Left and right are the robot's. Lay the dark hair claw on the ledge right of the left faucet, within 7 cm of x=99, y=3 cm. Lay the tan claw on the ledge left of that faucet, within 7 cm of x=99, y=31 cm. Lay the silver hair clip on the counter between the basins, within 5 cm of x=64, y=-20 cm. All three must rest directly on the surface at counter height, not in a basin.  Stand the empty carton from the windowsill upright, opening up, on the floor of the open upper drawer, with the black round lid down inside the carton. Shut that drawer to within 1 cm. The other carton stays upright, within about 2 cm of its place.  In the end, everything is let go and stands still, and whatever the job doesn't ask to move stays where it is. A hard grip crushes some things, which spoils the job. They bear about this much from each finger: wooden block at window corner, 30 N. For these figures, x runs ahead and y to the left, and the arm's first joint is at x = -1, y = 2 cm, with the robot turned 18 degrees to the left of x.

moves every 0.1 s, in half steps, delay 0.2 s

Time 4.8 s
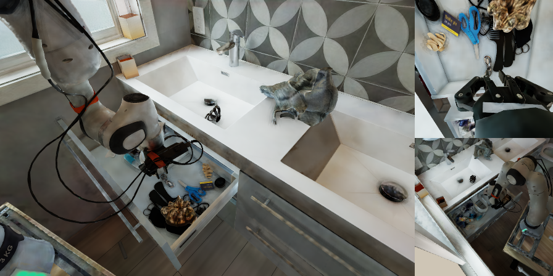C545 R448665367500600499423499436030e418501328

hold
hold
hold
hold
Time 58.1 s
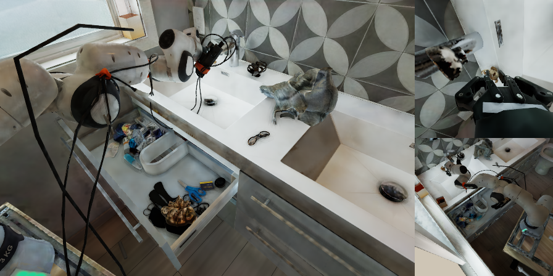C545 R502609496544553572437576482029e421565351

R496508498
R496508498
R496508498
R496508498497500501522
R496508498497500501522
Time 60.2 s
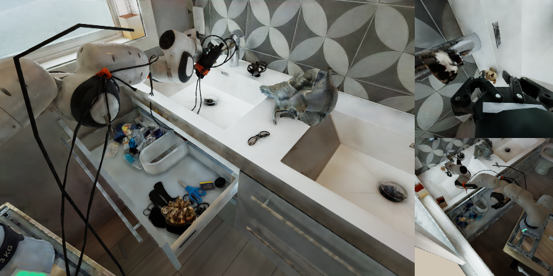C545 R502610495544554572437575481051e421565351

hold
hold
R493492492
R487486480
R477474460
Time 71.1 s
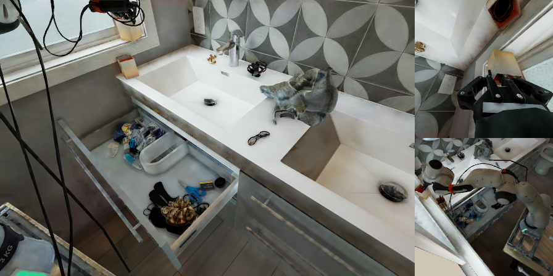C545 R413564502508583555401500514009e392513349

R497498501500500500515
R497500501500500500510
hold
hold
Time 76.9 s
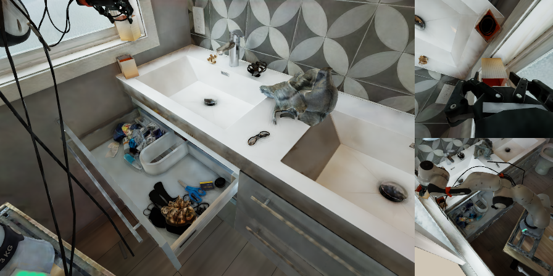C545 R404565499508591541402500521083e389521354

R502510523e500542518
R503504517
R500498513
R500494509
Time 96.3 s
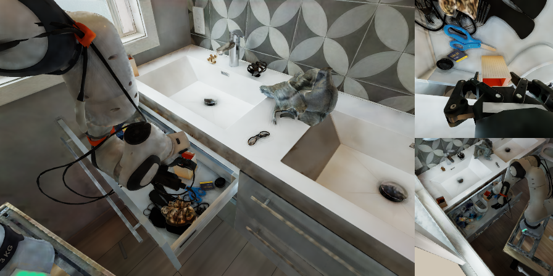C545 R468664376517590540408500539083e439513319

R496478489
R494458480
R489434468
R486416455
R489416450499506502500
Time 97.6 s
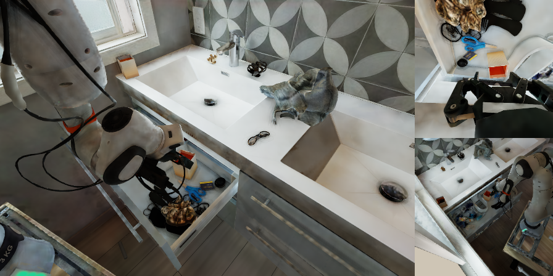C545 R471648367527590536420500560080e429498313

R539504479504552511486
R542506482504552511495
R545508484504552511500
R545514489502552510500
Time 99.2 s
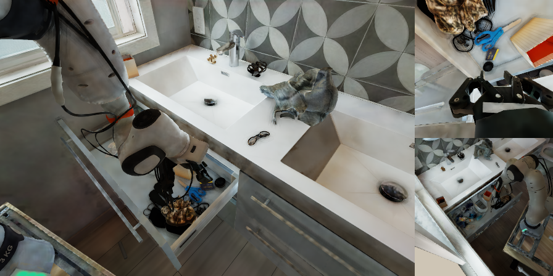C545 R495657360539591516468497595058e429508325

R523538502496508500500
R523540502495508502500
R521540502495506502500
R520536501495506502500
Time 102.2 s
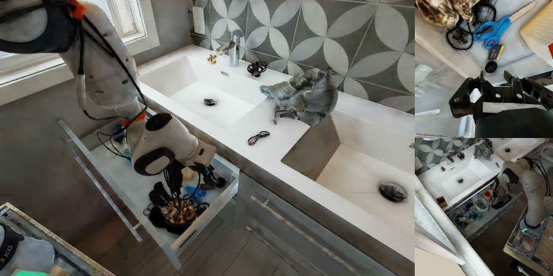C545 R500664360540591512472500596058e430515331

R503514499
R511528501
R511528501
R518538504
R523544507
R529548509
R528544511
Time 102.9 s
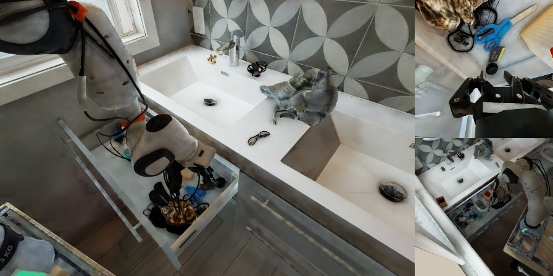C545 R499665360539591511472501596058e431516331

R528542511
R527540513
R526540515
R524540514
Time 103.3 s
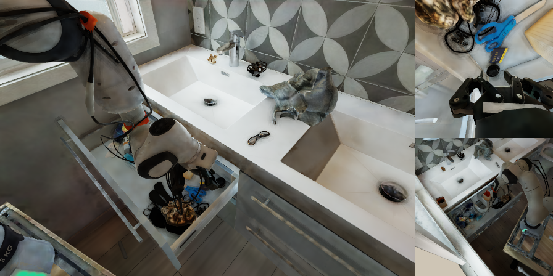C545 R501669360539591510473501596058e432519332

R523538513
R521532512
R519528511
R516522512
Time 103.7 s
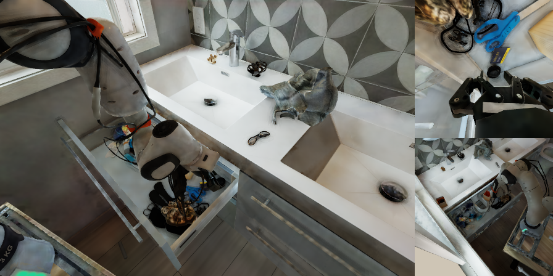C545 R502671360540591510473501596058e433521333

R514520511
R514520511
R514520511
R513520511
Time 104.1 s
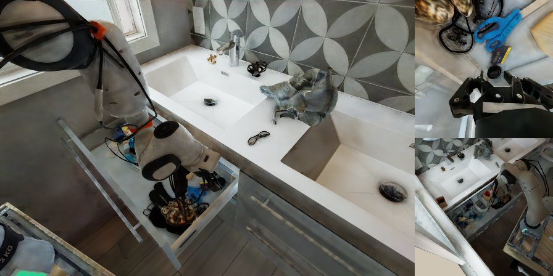C545 R503672360540591510472501596058e434522333

R510514507
R506508505502500496460
R503502504502500496460
R498498504501500498460
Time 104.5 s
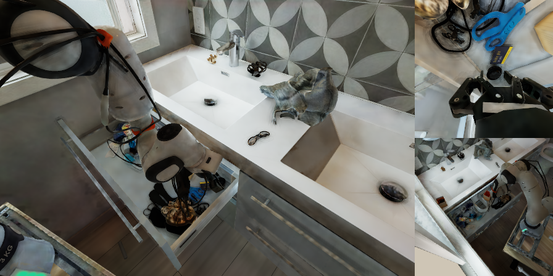C545 R505674361540591511472500596055e436525332

R497496501500500500460
R495498497499500502460
R491500496499500502460
R490504493498500504461
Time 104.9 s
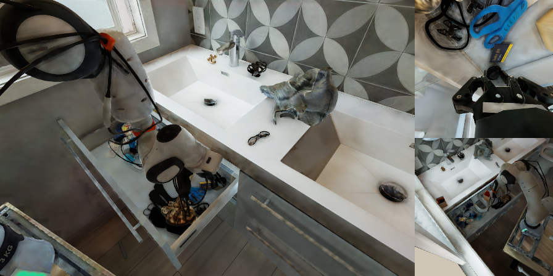C545 R506674362542590513472500596040e436525333

R488506492498500504463
R488506492498500504463
R488506492498500504463
R488506492
R488506492
R488506492
R488506492
R488506492
R488506492
R488506492
R488504492
R488506492
R488506492
R488504492
R488506492
R479484488
R469464485
R451428478
R438392477501498503490
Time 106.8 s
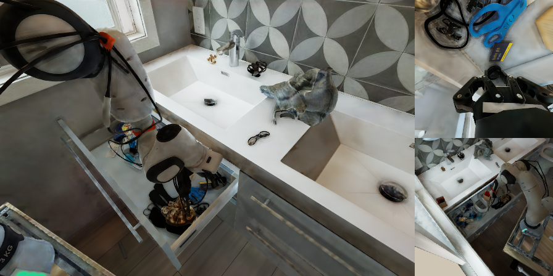C545 R505673362541590512472500596038e435523332

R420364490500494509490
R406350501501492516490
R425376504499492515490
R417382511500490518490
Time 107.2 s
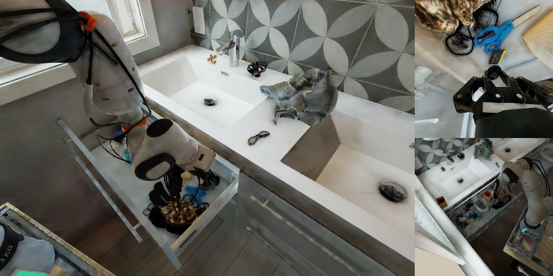C545 R496664360537592512471499596038e431513329

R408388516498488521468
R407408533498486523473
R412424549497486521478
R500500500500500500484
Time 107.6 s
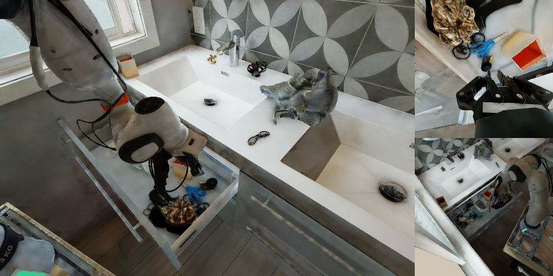C545 R485653362526596513469496595019e423501323

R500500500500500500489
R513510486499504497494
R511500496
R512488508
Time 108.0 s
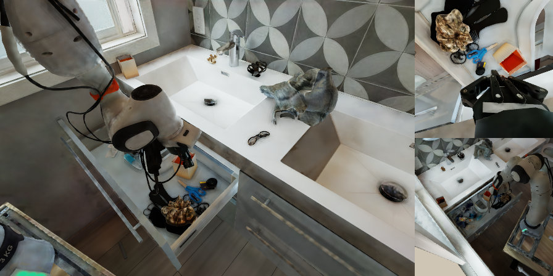C545 R478650364520597512467495594000e419496321

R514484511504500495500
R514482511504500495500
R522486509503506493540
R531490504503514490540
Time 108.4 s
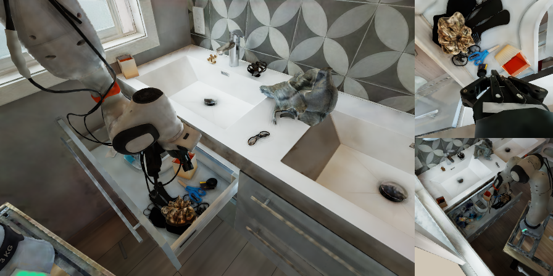C545 R478652363519598511467496594000e420497321

R542498500502526487540
R550508498500534487540
R554520499501540485540
R557528501500544482532
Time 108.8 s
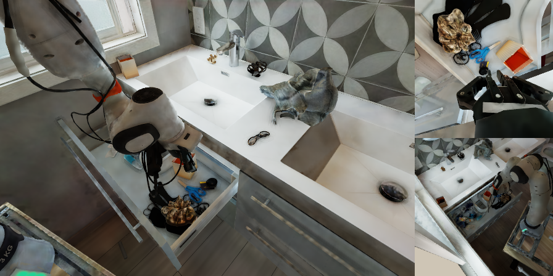C545 R481651362522597510474496596023e419497323

R556536503501534485524
R553538506500524487516
R548536506500514491508
R545528504500510491500
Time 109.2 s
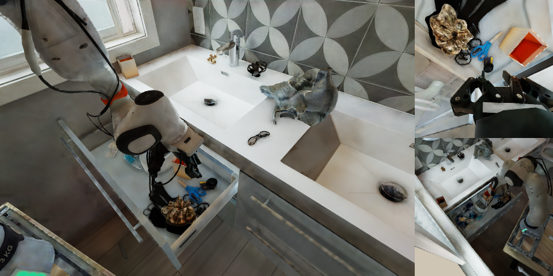C545 R486654361529596505492497600055e416502330

R538522505501508494500
R532518507501506494500
R528518507501504494500
R528518507
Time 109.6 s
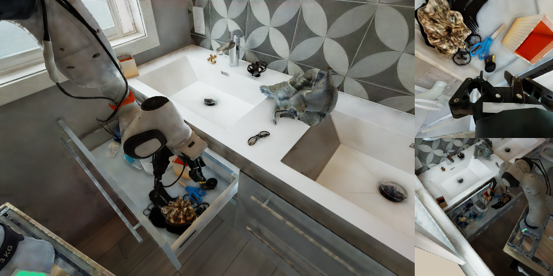C545 R490659361531595503496498600060e418507334

R528518507
R526516506
R523510507
R519506507
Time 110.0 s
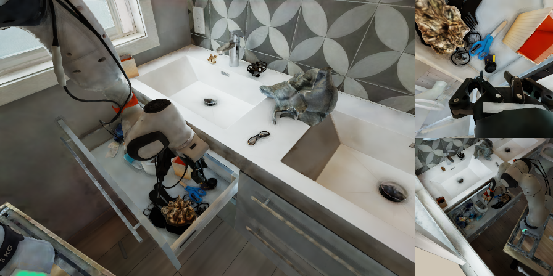C545 R492661361531595503497498600060e419509335

R516502508
R514502507
R514500507
R511502505
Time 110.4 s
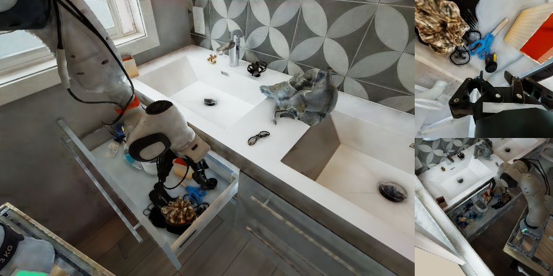C545 R493662361532595503497498600060e420510336

R506502505
R503502504
hold
hold
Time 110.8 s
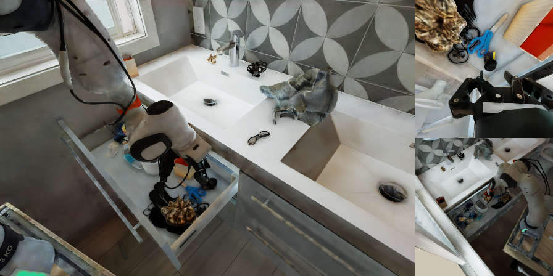C545 R494662362533594503498498600060e421511336

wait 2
R499514497
R500530496499500502500
R503544495
R505550494
R506542496
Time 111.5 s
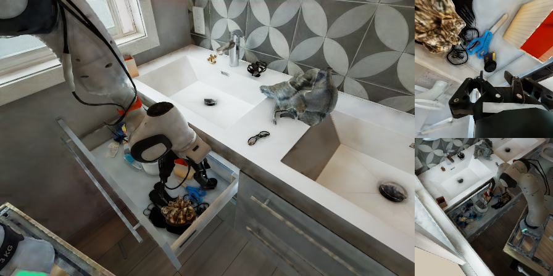C545 R494664362532595503498497600060e422513336

R509536500
R510530503
R512526503
R510518503
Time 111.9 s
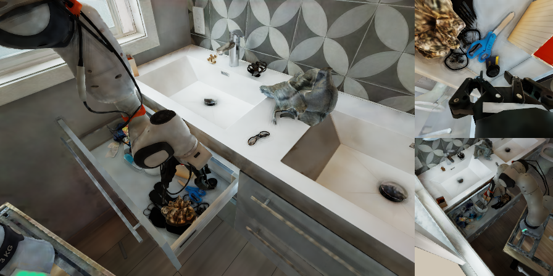C545 R494670361532595503499498600060e425517337

R510518503
R508518502
R507518503
R507520503
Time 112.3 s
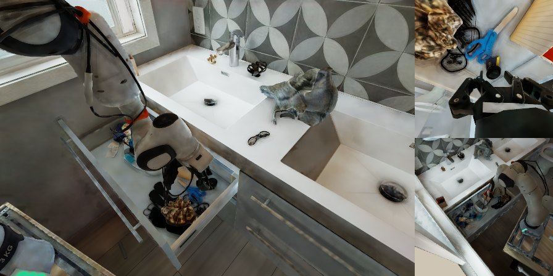C545 R495673361532595503499498600060e426520338

R505516503
R505510503
R504506502
hold
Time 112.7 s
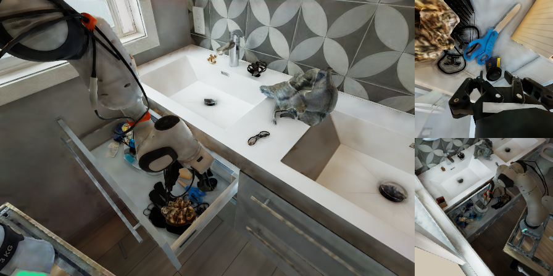C545 R496675361532595503499498600060e427522338

hold
hold
hold
hold
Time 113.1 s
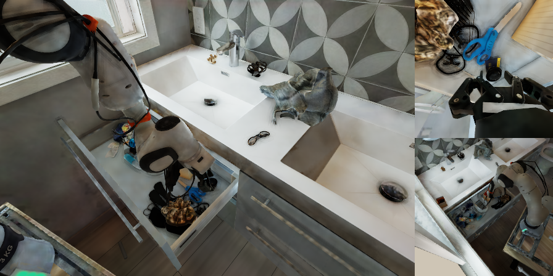C545 R496675361533595503499498600060e428522338

hold
hold
hold
hold
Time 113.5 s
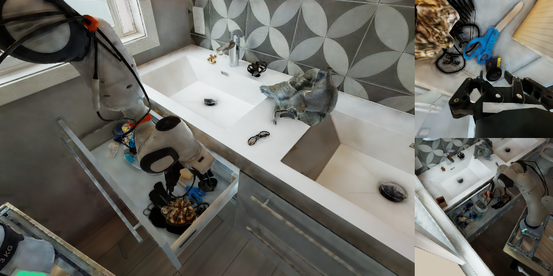C545 R497675361532595503497498600060e428522338

R500502500
hold
R500502500499500502460
R500502500499500502460
R502502501499500502460
R500502500499500502460
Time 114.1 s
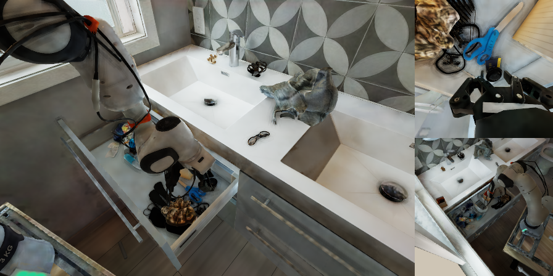C545 R497676361532595503498498600048e428523338

R501502498499500502460
R499502497499500502460
R499502497499500502460
hold
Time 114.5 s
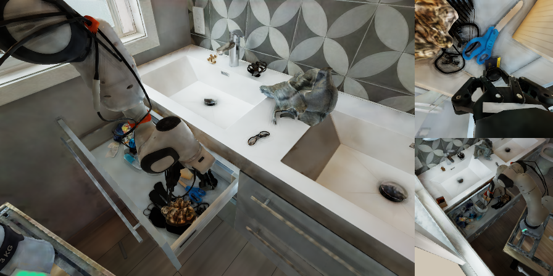C545 R497676362533595503497498600045e428523338

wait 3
R497502496
R497502496
R497500496
R497500496
R497500496
R497500496
R497500496
R497500496
R487480494
R478458490
R465426485501498503490
R451396483503498504490
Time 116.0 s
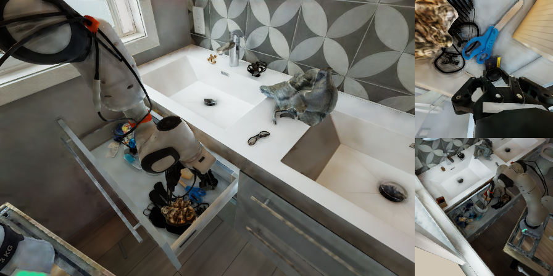C545 R497676362532595503498498600045e428521338

R435370491503488508490
R421354497503478512490
R412350508501468516490
R404354514502462519490
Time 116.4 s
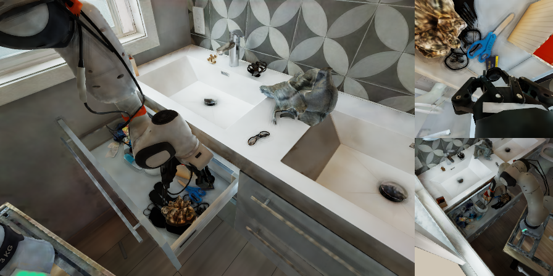C545 R492665361529596504495497600045e424511333

R401382530500460518490
R404412542499462515490
R417440544499466511490
R432466545499472506490
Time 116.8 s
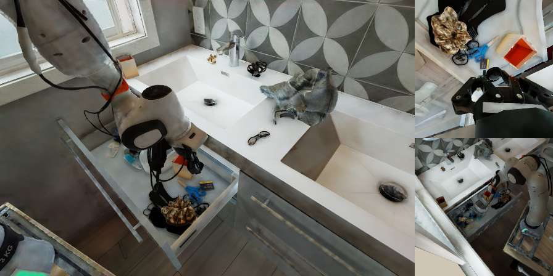C545 R481649366518598508478496598045e417498325

R447484541500478504490
R458492535501482503490
R469494532501486503490
R480492528500488500490
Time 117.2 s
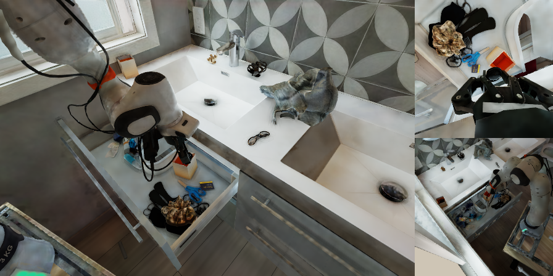C545 R473647372513599509469496595045e414494323

R489494528501492498490
R493496528501494498490
R495500529
R495502529
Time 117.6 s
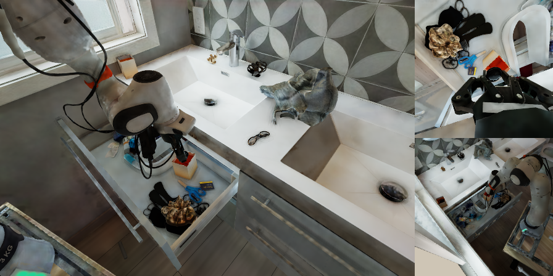C545 R469647375511599509465496593045e413494323

R497504530
R498504528
R498500523
R500498518
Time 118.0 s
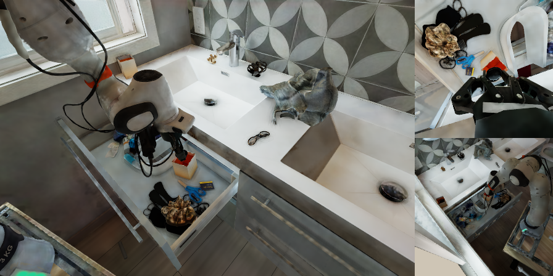C545 R468648377510599509463496593045e413495324

R501496516
R502494514
R502494514
R501494512
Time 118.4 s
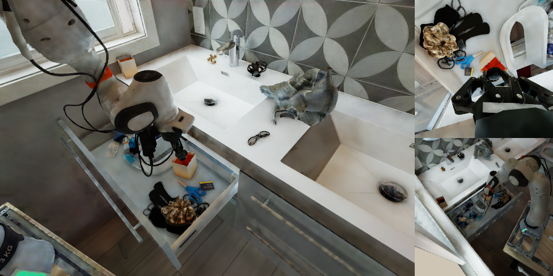C545 R468649377510599508463496593045e413495325

R500496509
R503498504
hold
hold
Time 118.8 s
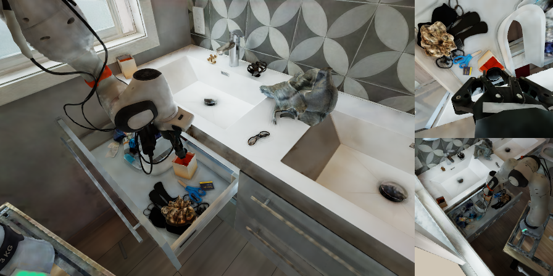C545 R468648379511599509463496593045e412495326

hold
hold
hold
hold
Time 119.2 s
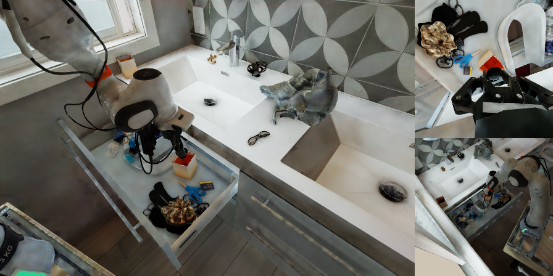C545 R468648379511599509464496593045e412496326

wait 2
R497506501
R499512502
R499512502
R501514503
R502516505
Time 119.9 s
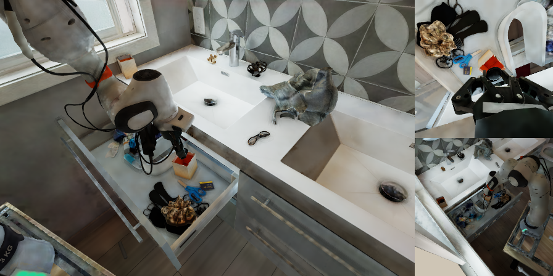C545 R469649379512599509464496593045e412496326

R502514505
R504516506
R504516506
R504514506
